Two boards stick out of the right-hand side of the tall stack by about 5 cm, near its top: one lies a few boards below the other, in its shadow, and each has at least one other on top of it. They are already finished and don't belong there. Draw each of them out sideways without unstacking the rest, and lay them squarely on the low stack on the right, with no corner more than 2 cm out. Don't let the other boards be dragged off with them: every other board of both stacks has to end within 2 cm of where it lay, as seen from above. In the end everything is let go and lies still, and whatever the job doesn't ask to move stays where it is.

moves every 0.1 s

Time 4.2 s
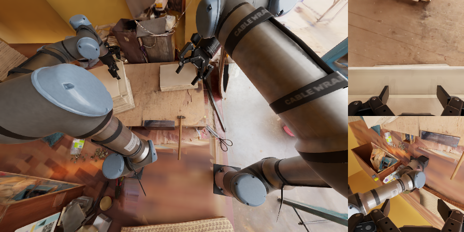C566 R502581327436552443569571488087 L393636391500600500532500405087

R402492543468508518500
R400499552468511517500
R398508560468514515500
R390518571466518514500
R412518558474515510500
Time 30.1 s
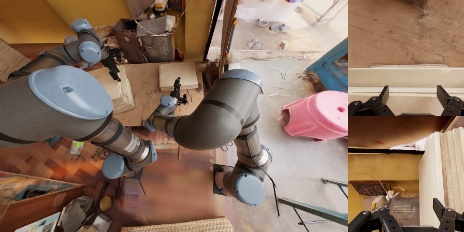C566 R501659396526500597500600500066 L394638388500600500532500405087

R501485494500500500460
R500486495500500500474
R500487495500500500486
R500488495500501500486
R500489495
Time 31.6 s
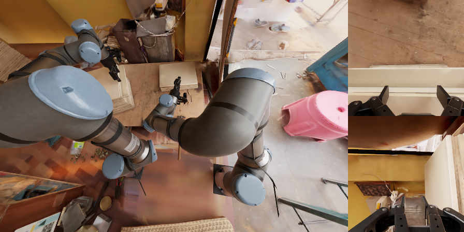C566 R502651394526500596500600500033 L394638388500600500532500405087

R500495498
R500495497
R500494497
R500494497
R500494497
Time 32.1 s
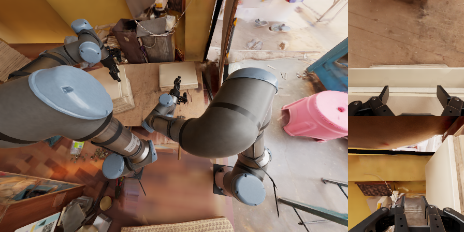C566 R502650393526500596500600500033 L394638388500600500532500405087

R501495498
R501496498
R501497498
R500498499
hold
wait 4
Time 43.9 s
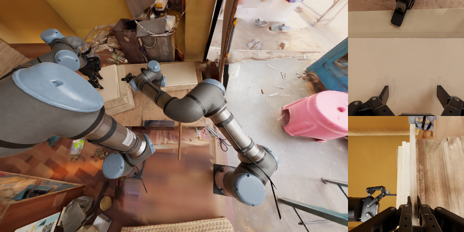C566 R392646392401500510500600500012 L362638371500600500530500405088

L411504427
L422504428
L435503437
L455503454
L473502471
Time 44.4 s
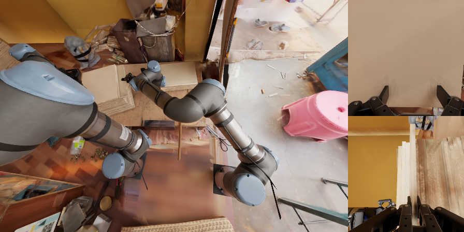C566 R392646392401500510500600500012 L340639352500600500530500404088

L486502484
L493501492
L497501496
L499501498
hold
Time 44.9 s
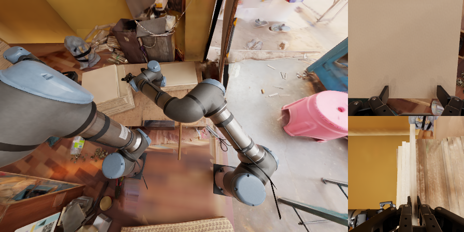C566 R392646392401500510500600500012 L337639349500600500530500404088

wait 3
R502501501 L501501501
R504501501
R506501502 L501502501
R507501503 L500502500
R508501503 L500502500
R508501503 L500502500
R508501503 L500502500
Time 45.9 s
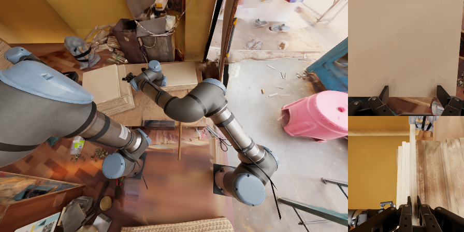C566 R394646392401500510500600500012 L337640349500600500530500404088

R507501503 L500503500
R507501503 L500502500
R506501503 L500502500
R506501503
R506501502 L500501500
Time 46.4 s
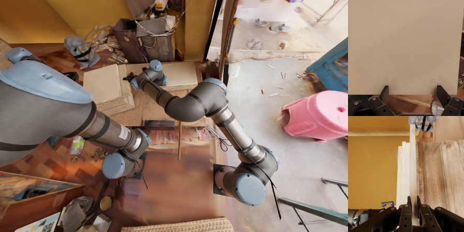C566 R395646393401500510500600500012 L337640349500600500530500404088

R505502502 L500502499
R504501501 L500502499
R503501501 L500503500
R502501501 L499503500
R502501501 L499503500
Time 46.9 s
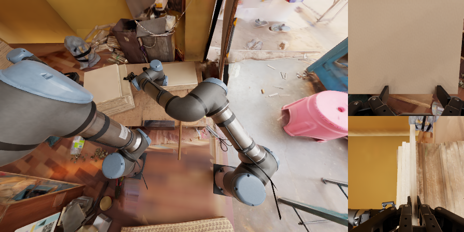C566 R396647393401500510500600500012 L337641349500600500530500404088

R502501500 L499503500
L500504500
L500504499
L500504499
L500503499
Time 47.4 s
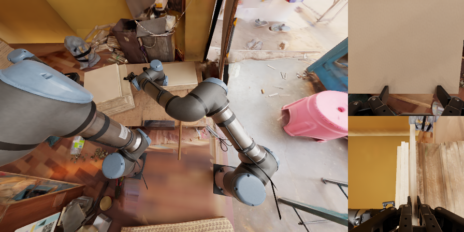C566 R396646393401500510500600500012 L337642349499600500530501404088

L500503499
L501502499
L501502499
L501502499
L501502499
L501502500
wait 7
R500496501500500498490 L500502499
R499491500501500496490 L500503499
R498486500501500495490 L499504499
R497483500502500494490 L499505499
R497482500502500494490 L498505499
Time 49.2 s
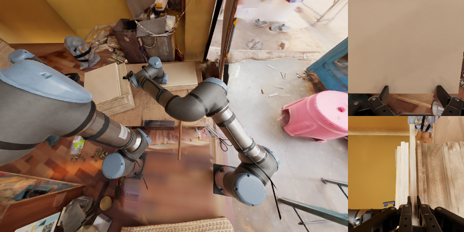C566 R396643393401503510504600501012 L337642349499600500530501404088

R497483499502500494490 L499505499
R497487499502500495490 L499505499
R497490499501500496490 L499504499
R497491499501500496490 L499504499
R497491499501500497490 L499504499
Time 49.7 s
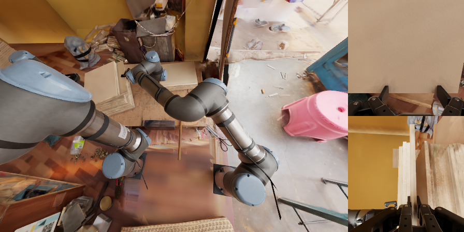C566 R396639393401508510509600503012 L336643349499600500530501404088

R497492499501500497490 L499504499
R497492499501500497490 L500503499
R497493500501500497490 L500503499
R497494500 L500503499
R497495500 L500503499
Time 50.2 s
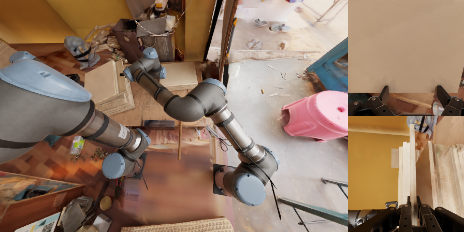C566 R395636393401511510512599504013 L336644349499600500530501404088

R498495500501500498490 L500503499
R498496500 L500502499
R498496500 L500502499
R498497500501500498490 L500502499
R498497500 L500502499
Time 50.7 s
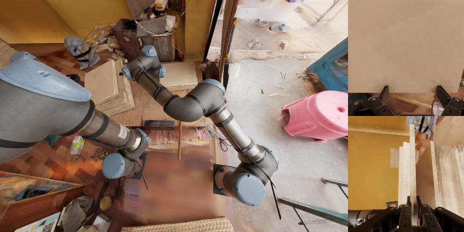C566 R395634393401513511513599504013 L336644349499600500529501404088

R498497499 L500502499
R497497499 L500502499
R497497499500500498490 L500502499
R497497499 L500503499
R497497499 L500503499
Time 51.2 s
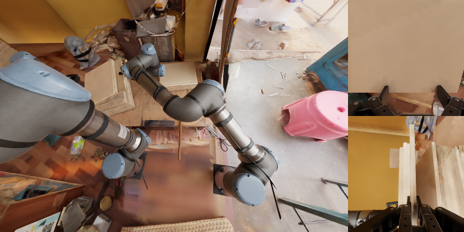C566 R395633393402514511515599505013 L336644349499600500530501404088

R497497499 L500503499
R497497499501499499490 L500503499
R497498499 L500503499
R498498498 L500503499
R498499498 L500503499
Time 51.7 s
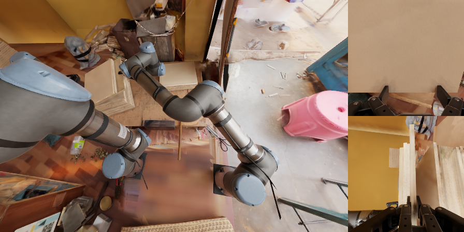C566 R395632393402515511516599505013 L335644349499600500530501404088

R498500498 L500503499
R498501498 L501503499
R498501498 L501502499
R498501499 L501502499
R498501499 L501502499
R498501499 L501502499
L501502499
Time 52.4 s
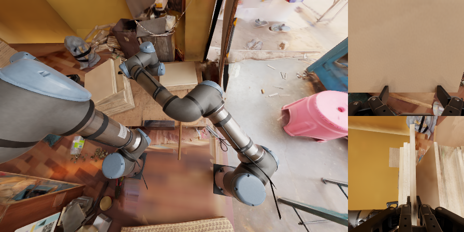C566 R394632393402515510516599506013 L335644349499600501530501404088

L501502499
L501502499
L501502499
L501502499
L501502499
R503499500500501499490 L501502499
R505499500 L501502499
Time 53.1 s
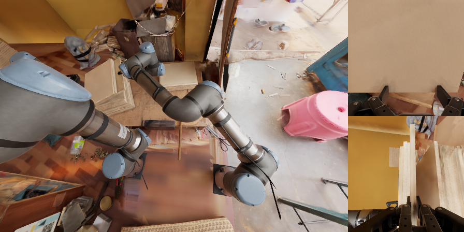C566 R394632393402516510516599506013 L335644349499600501530501404088

R511499499499503500490 L501502499
R517497499500504501490 L501502499
R516497500500504502490 L501502499
R519499500500504503490 L502502499
R520501501499504503490 L502502499
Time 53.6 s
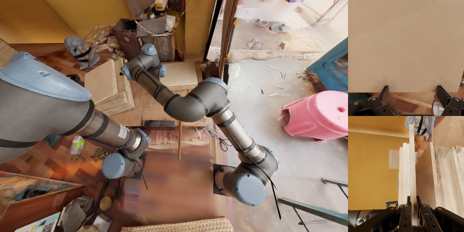C566 R397633392402515513516599504013 L335644349499600501530501404088

R522503501499504504490 L502502499
R524504501499505504490 L503502499
R525505501499505505490 L503502499
R525505501499505505490 L503502499
R525503504499504504490 L503502499
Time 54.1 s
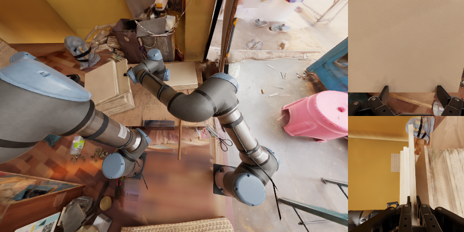C566 R404636392402511517512599502013 L336644349499600501530501404088

R525501506500503503490 L502502499
R526499507 L502502499
R526498509 L502502499
R526497509 L502502499
R526497509 L502502499
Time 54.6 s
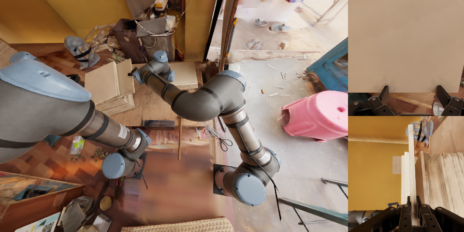C566 R411637393402510519510599502013 L336644349499600501530501404088

R523496508 L502502499
R523496508 L502502499
R523496508 L502502499
R524497508 L502502499
R525497509 L502502499
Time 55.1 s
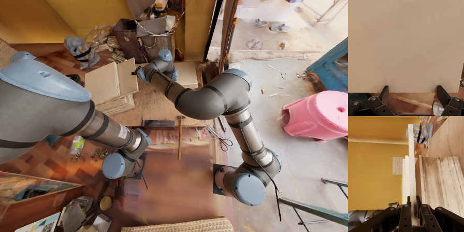C566 R417636395402510519510599502013 L336644349499600501530501404088

R526497509 L502502499
R526497509 L502502499
R525497509 L502502499
R525497509 L502502499
R525497509 L502502499
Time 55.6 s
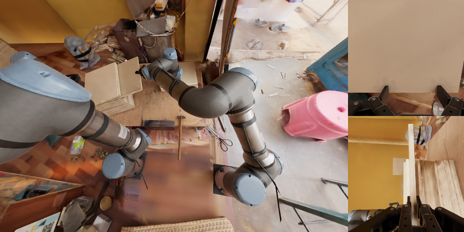C566 R424636397402509519510599502013 L336644349499600501530501404088

R526497509 L502502499
R526497509 L502502499
R526498509 L502502499
R524498508 L502502499
R522498507 L502502499
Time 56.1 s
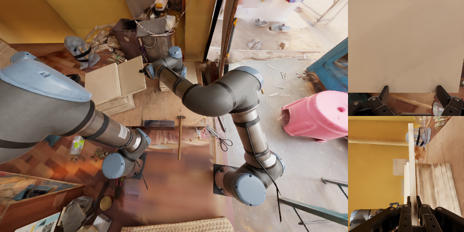C566 R430637399402509519510599502013 L336644349499600501530501404088

R520498507 L502502499
R519498506 L502502499
R518498506 L502501499
R518497506 L502501499
R518497506 L502501499
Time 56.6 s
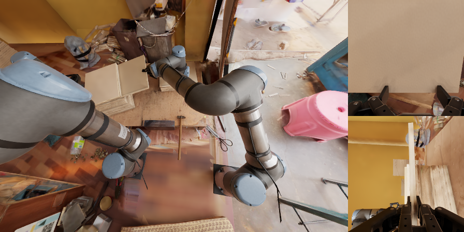C566 R435637401402509519510599502013 L336644349499600501530501404088

R518498506 L502501499
R518498506 L502502499
R518498506 L502502499
R518498506 L502502499
R518498506 L502502499
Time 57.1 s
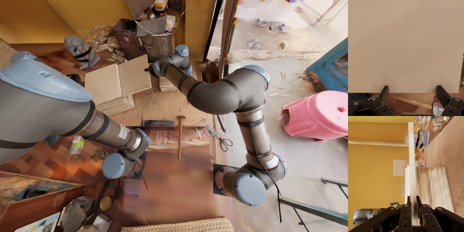C566 R439637402402509519510599502013 L336644349499600501530501404088

R518498506 L502502499
R518498506 L502502499
R518498506 L502502499
R518498506 L502502499
R518498506 L502502499
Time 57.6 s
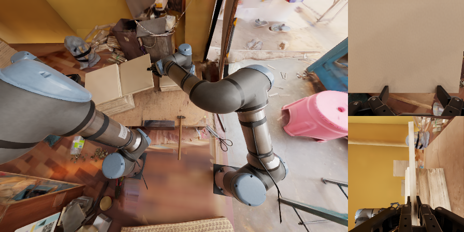C566 R444636404402509519510599502013 L337644349499600501530501404088

R518498506 L502502499
R518498506 L502502499
R518498506 L502502499
R518498506 L502502499
R518498506 L502502499
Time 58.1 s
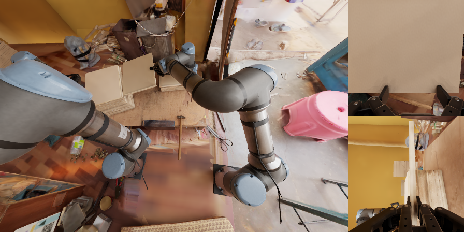C566 R449636405402509519510599502013 L337644350499600501530501404088

R517499506 L501502498
R517499506 L501502498
R517499506 L501502498
R516499505 L501502498
R515499505 L501502498
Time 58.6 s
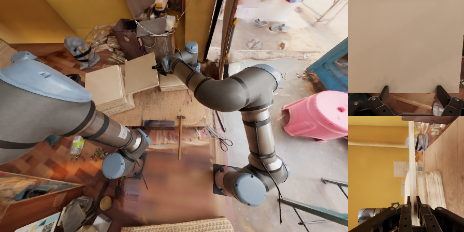C566 R453636407402509519510600502012 L337644350499600501530501404088

R513500505 L501502498
R512500504 L501502498
R511500504 L501502498
R510501503 L501502498
R508500503499500501490 L501500498
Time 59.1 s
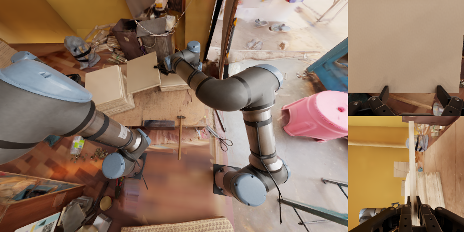C566 R456636407402509519510600502012 L337644350499600501530501404088

R506500502 L501499498
R505500502499500503490 L501497498
R504501502499500503490 L501496498
R504501501499500503490 L500496499
R504500501499500503490 L500495499
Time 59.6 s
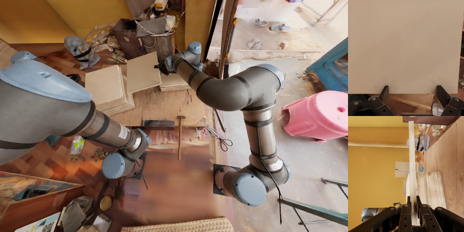C566 R457636408402507518507600502012 L337644349500600500529500404088

R504500501499500503490 L499494500
R503499501499501503490 L499493500
R503498501499501503490 L499493500
R503498501499501503490 L499493500
R503498501499500503490 L499493500
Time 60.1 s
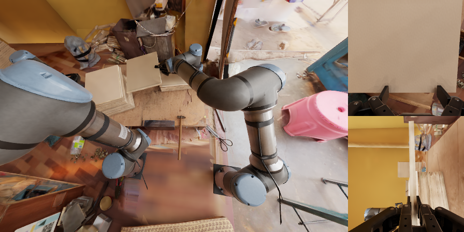C566 R457636408402504519504600500012 L338643349500600500529500404088

R502499501 L498493500
R501499501500500503490 L498493500
L498493500
L499493500
L499494500
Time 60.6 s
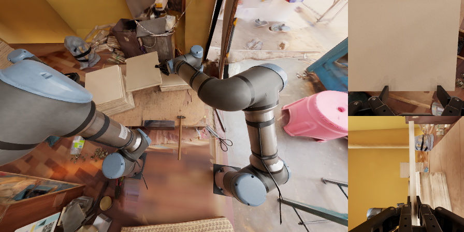C566 R458635408402501519501600500012 L337642349500600500529500404088

L499495500
L499496500
L499497500
L499497500
L499498500
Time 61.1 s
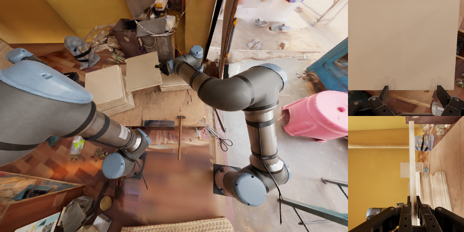C566 R458635408402501519501600500012 L337641349500600500530500404088

hold
hold
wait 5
R504500499499503501490 L505500503
R507500498499506501490 L510500506
R511501496499509501490 L516500509
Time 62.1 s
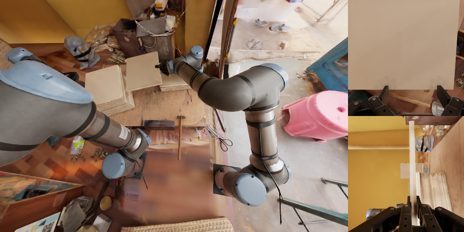C566 R458635408402500521500600500012 L338640350500600500530500404088

R513500495500511500490 L520500511
R514500495500512500490 L522499512
R512500495500510500490 L519500510
R512500495500510500490 L519500510
R512500495500511500490 L520500510
